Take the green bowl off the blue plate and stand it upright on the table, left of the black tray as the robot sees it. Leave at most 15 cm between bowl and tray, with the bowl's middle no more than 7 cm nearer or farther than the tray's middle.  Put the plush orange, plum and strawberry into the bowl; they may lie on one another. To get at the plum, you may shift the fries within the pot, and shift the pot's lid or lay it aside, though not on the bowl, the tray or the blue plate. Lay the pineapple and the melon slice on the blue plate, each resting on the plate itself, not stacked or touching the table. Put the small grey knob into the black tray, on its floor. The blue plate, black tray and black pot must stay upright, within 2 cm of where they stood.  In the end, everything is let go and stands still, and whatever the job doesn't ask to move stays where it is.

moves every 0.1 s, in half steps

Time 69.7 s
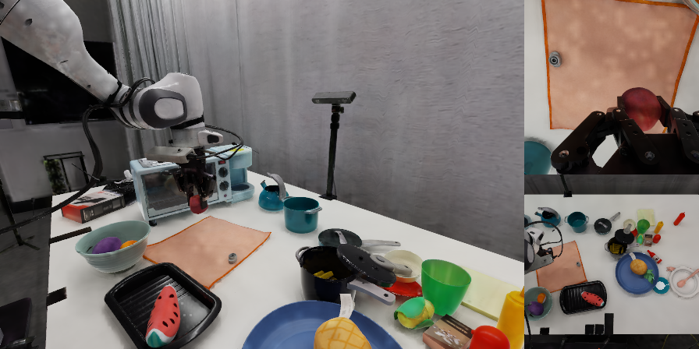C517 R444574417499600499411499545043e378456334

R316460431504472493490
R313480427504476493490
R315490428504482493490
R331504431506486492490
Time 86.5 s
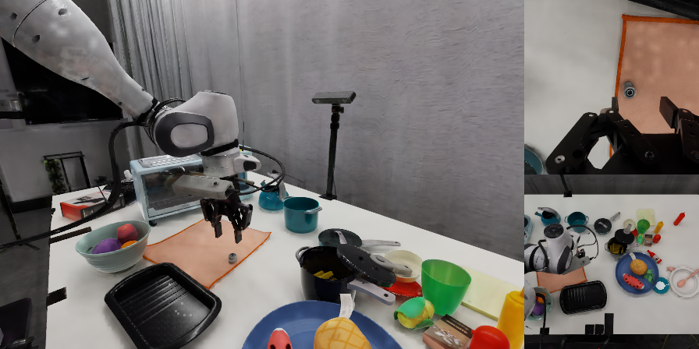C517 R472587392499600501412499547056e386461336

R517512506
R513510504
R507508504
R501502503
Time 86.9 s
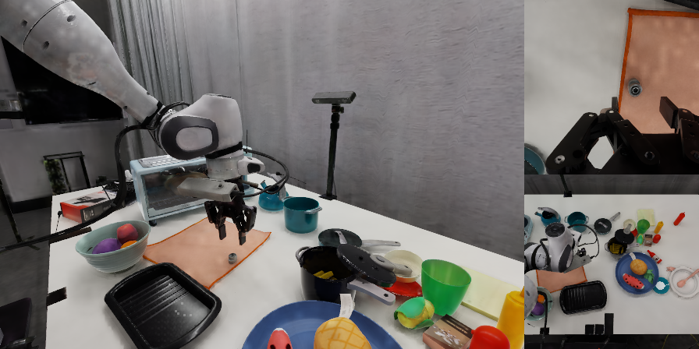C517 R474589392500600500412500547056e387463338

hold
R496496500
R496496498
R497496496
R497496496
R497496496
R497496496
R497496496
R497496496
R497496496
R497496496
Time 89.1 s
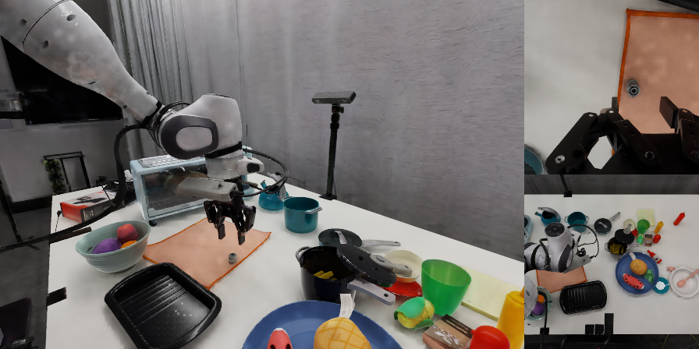C517 R473589392499600500412499547056e388463338

R508564515505498498500
R513582515
R516580512
R516570512
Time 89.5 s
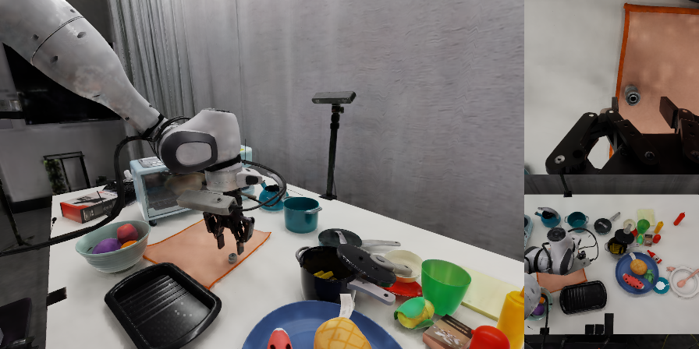C517 R472597393499600500412499547056e389466339

R513544506501500498500
R511522501498498499500
R512510504
R513506506
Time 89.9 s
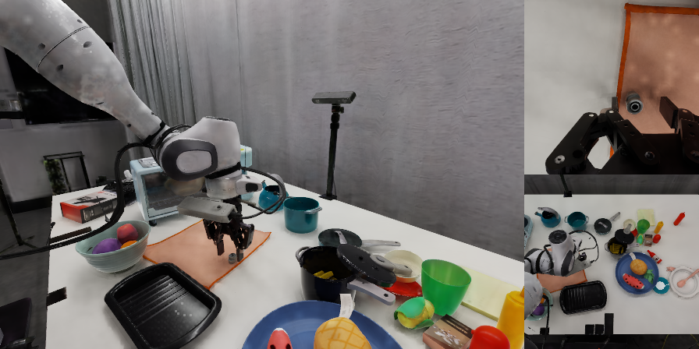C517 R472601392499600499412499547056e390467340

R513506506501498498460
R513506506501498498460
R513506506501498498460
R513506506501498498460
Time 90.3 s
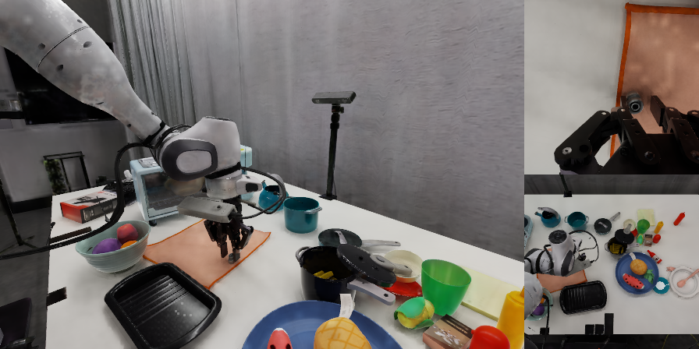C517 R472600392499600499412499547029e390467341

R513506506501498498466
R511508505501498498476
R509508504501500498480
R505508503501500498480
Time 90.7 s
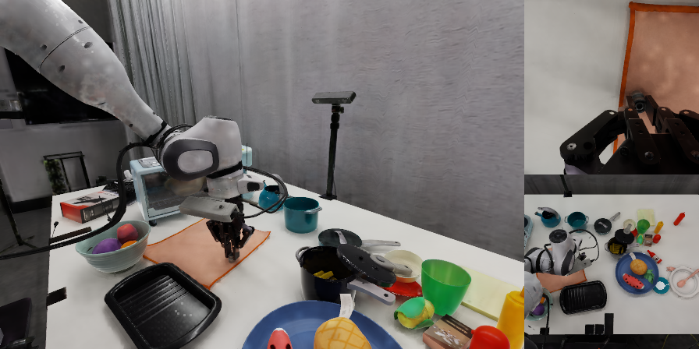C517 R473600393500600500412500547020e390468341

R504508502500500500480
R502508501
R500508500
R499508497
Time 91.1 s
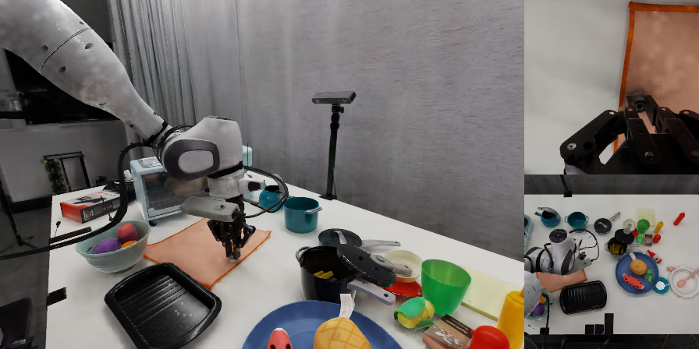C517 R474600393500600500411500546020e390468341

R499508497
R499508497
R497508496
R497508496
R497508496
R497508496
R497508496
R497508496
R497508496
R492490489496502500490
R488474483493502501490
R477444471493502501490
R465418458495502502490
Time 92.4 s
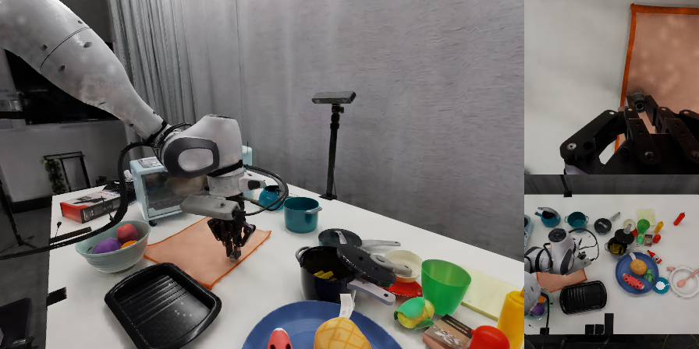C517 R474599392501600499411501546020e389467341

R442406429498502499490
R418406401502504496490
R385426371
R364448356
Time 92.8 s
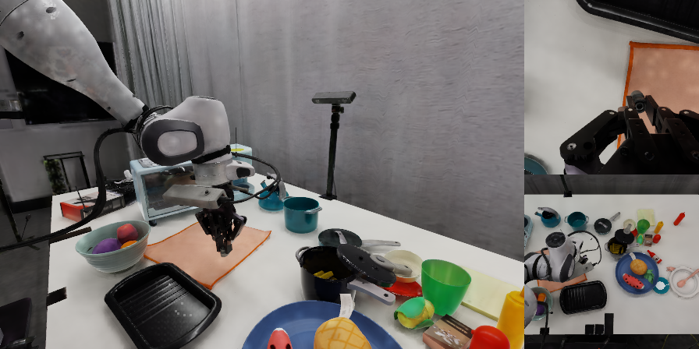C517 R468589381503600498411504546020e383457333

R350472349504502500490
R344488351506502501490
R357512371509500504490
R370528393511500505490
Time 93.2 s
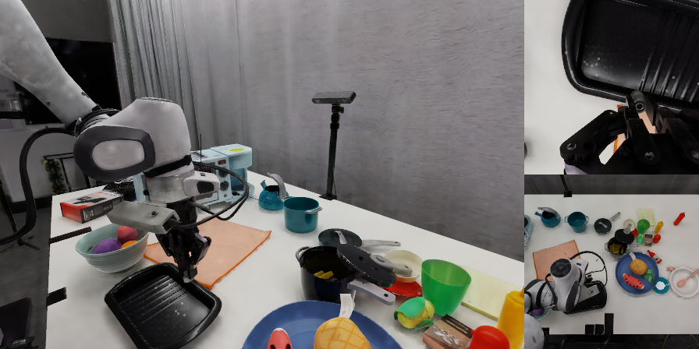C517 R452591360502600499412502548020e376448319

R406542433508498502490
R440552463504496500490
R468544488
R486536502
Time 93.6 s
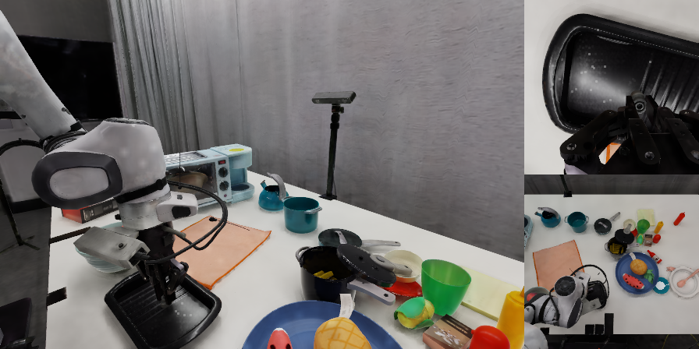C517 R444598354502600500412501547020e375447317

R486520502501498503490
R483504498
R484494501
R487490504
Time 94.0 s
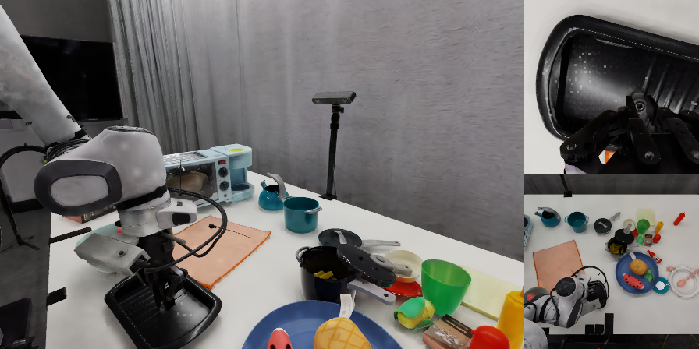C517 R444600353501600499412501547020e376448319

R487490504501500503522
R487490504501500503522
R487490504501500503522
R485490504501500503514
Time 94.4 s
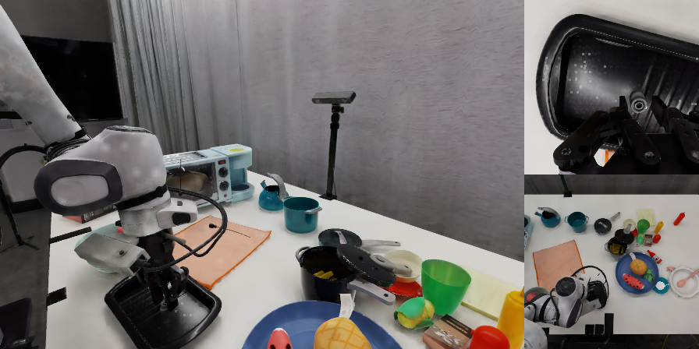C517 R444600353501600499412501547040e376448319

R486490502501500503505
R487490500
R489490499
R490492497
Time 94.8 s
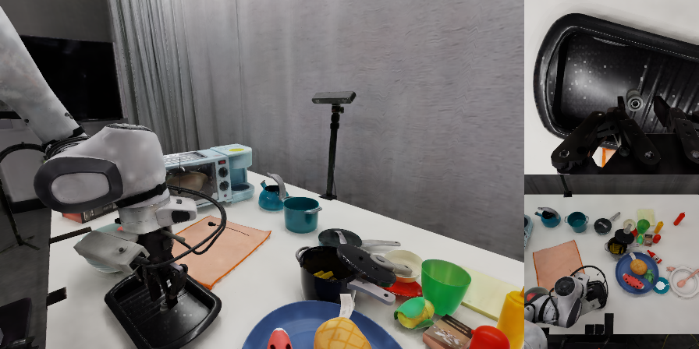C517 R443599354500600499412501547042e376447318

R493496496
R493500496
R496502498
hold
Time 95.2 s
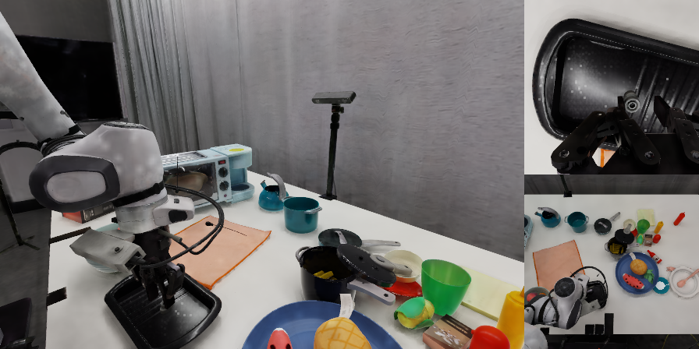C517 R442599353500600500412500547042e376447317

hold
hold
hold
hold
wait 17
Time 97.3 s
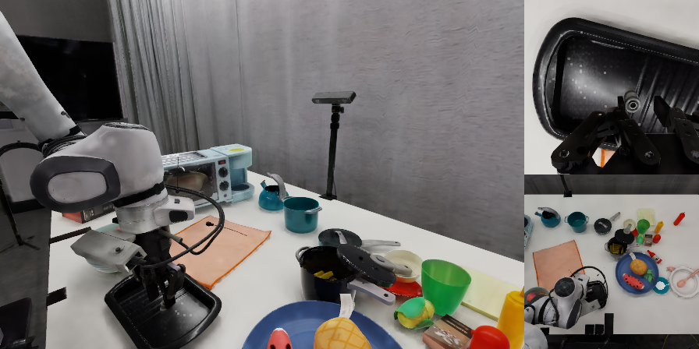C517 R442599354500600499412500547042e376447317

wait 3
R500488500
R500478500
R498444499
R496412498
R490370497503500504540
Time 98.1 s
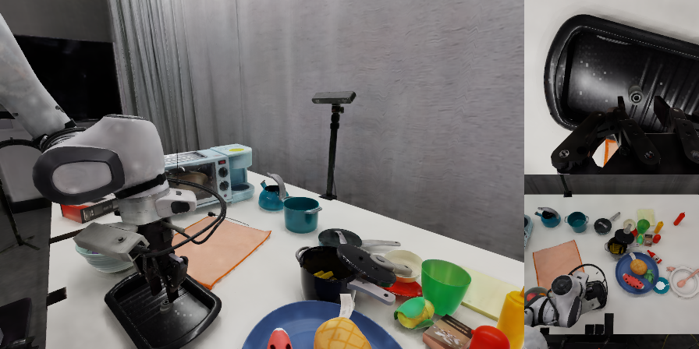C517 R444594354502600498411503546043e374445313

R484340496504500504540
R480336495506502505540
R477344493506502505535
R479382489504502504526
